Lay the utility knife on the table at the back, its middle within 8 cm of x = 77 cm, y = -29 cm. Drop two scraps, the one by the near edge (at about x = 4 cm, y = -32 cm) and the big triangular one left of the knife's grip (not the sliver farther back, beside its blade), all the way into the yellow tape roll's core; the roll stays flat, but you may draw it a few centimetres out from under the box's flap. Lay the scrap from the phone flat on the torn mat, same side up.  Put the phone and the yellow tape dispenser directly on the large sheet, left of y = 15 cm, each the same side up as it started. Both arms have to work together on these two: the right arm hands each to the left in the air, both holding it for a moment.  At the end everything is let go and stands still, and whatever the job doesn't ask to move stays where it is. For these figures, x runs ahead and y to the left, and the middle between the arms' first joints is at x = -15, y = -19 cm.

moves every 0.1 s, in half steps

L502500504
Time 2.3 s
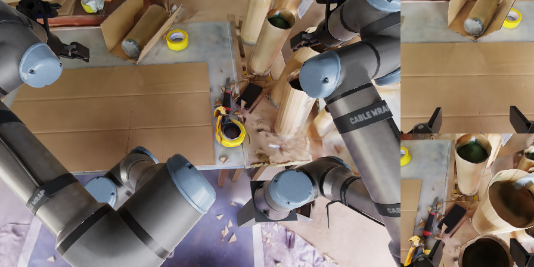C563 R579626387499587550600498505088 L397630380501588547600497504088

L507502516497502497500
L518506535495502493500
L531512561490504490500
L551520590486506486500
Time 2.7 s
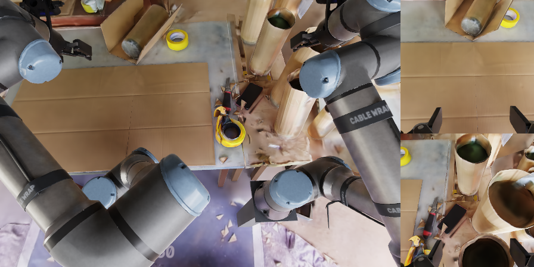C563 R579626387499587550600498505088 L399631384504589545600494503088

L575534617480508484500
L606550642475510483500
L644570663471510485500
L686592677467512486500
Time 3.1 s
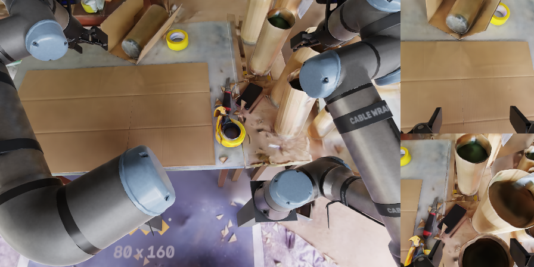C563 R579626387499587550600498505088 L410637400512593536599487500088

L657578637473508491500
L694598639471510495500
L736622632470510499500
L697602603477508500500
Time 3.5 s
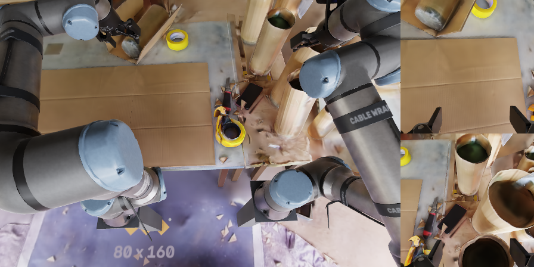C563 R579626387499587550600498505088 L433648417517596523599484498088

L746630596475508503500
L688598567482506503500
L739628557479506506500
L685600539485506506500
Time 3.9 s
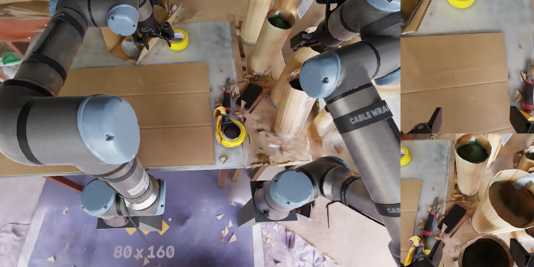C563 R579626387499587550600498505088 L459662427516598514599484496088

L743634527482506509500
L689606514488506508500
L744640497486506511500
L688608490490506510500
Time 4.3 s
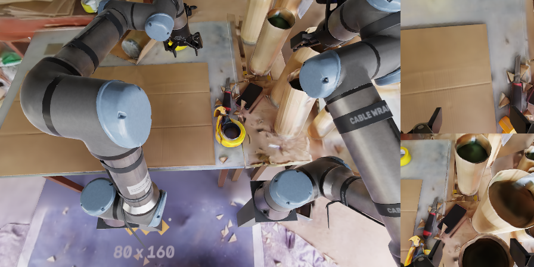C563 R579626387499587550600498505088 L484676429513599507599488494088

L736640469490506512500
L680610471492504509500
L719638448493506512500
L665606456495504509500
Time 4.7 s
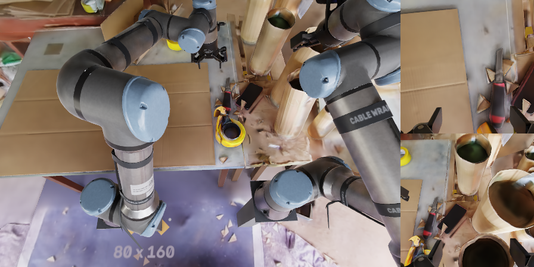C563 R579626387499587550600498505088 L509691425508600503599492493088

L695630431494506511500
L704642413494506513500
L666616426497504510500
L662618417497504510500
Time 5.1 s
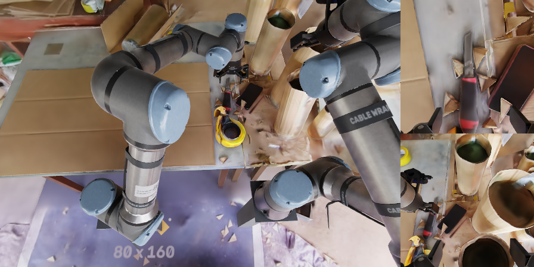C563 R579626387499587550600498505088 L531707417504600501599496490088

L638604421498504509500
L611584433498504509500
L577560452499502507500
L547536471
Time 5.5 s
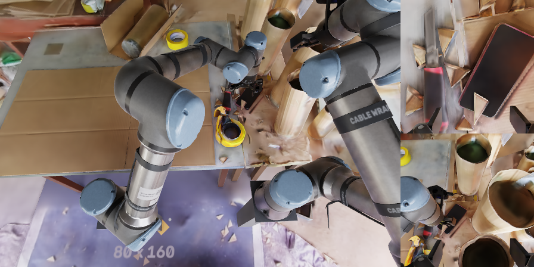C563 R579626387499587550600498505088 L545717409500600500599500489088

L525520485
L512510494
L507504498
hold
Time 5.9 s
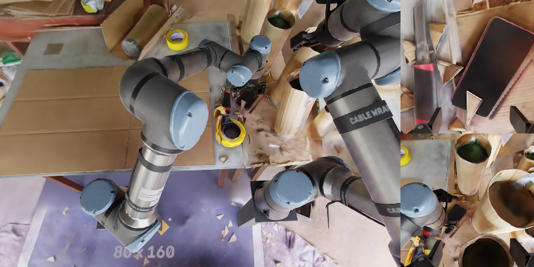C563 R579626387499587550600498505088 L548719407499600500599501489088

hold
hold
hold
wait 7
L500508500498502499486
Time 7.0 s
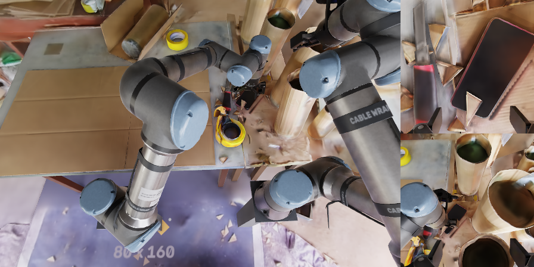C563 R579626387499587550600498505088 L548719407499600500599501489088

L500518497498502499486
L500518500500502500486
L500526500
L500532500500502500482
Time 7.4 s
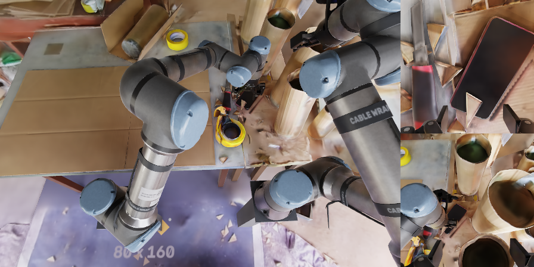C563 R579626387499587550600498505088 L548720407500600500599500488074

L498530499500502500486
L498532499500502500486
L498530499500500500486
L500530500
